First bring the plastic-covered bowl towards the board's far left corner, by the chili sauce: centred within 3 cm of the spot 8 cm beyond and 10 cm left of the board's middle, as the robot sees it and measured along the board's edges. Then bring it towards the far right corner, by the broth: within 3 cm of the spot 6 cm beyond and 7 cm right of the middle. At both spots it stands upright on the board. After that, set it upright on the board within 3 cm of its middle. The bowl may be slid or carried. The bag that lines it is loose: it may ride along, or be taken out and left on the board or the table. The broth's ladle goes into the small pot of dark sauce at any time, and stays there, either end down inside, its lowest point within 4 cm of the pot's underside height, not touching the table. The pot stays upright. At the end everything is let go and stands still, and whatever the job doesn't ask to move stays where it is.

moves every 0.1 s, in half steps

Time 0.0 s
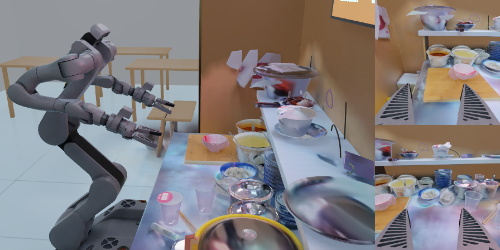C520 R470661633593537493491504400119e312610667 L481663760591540492491499400119e321606776

L519506490493502507460
L540510482485504514460
L573510464476506523460
L596514454471508529463
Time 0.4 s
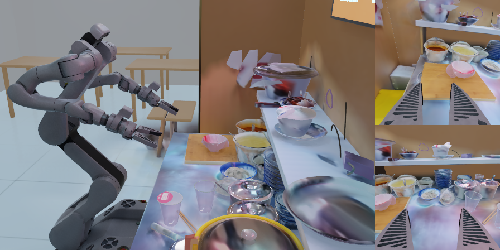C520 R470661633593537493491504400119e312610667 L488668758586550486490488401057e331622778

L619514442463510534471e763730515
L630510436458512539492e803662612
L605500447471514527500e743592620
L613504448469518535500e767552636
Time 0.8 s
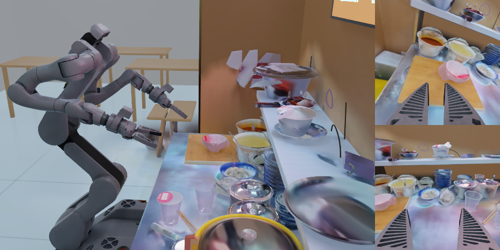C520 R470661633593537493491504400119e312610667 L500671750579556475492469405037e355643782

L631506446462520544500e792516647
L636506454457520551500e798474659
L639502464452520557500e792432659
L644510475463514548500e760426622
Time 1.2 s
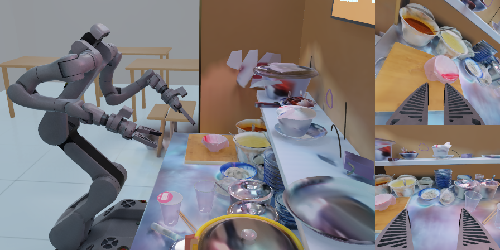C520 R470661633593537493491504400119e312610667 L514677736562563453490447416037e387645799

L650518489478504536500e719430580
L627520505494496517500e645446541
L583514502
L531508493
